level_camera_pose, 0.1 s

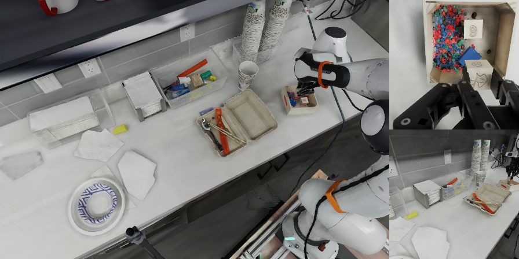R 477 1003 709, 0 100 0, 9 0 -100, 30. Camera 1119, 1 89 46, 100 -1 0
R619751427500600500509500400030

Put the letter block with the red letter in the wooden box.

R619759427500600500508500400000
